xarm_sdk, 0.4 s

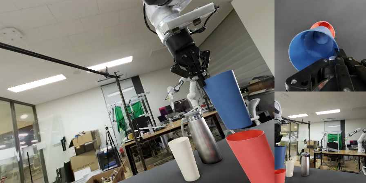R 405 185 319, 0 -12 -99, 0 99 -12, 3. Camera 18 389 272, 98 -4 21, 3 -95 -32
arm.set_servo_cartesian([405.3, 185.1, 318.7, -173.3, -0.1, 179.8])
arm.set_gripper_position(28)

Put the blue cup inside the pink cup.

arm.set_servo_cartesian([408.0, 185.2, 278.7, -172.8, -0.3, 179.8])
arm.set_gripper_position(3)
